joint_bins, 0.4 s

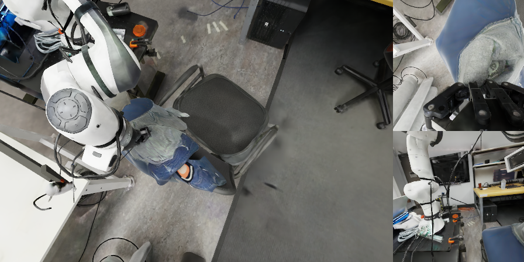R joints -11 8 -27 -116 4 124 5, 463 -348 281, 1 0 -100, 70 71 1, 13. Camera 680 -360 930, -8 19 -98, 93 38 -1

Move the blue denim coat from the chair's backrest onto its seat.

128 117 129 151 121 94 133 1
